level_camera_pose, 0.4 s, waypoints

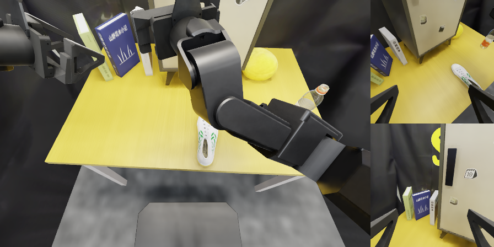R -34 157 334, -41 0 91, 91 0 41, 99. L -205 214 295, 52 53 67, 80 -1 -61, 99. Base. Camera 651, 1 87 50, 100 -1 0
R492539333459500591591500541099 L449554324552553567580499439099 B500500500

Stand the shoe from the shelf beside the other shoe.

L449554324552553567579500439099 B520498500
